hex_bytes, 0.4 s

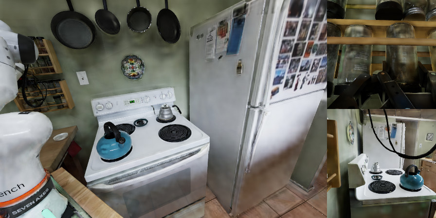R -1007 104 920, -27 64 72, -94 0 -35, 45. Camera 502, -3 37 93, 100 8 0

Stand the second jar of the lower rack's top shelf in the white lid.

7BD8017C47F37C67FAF0F
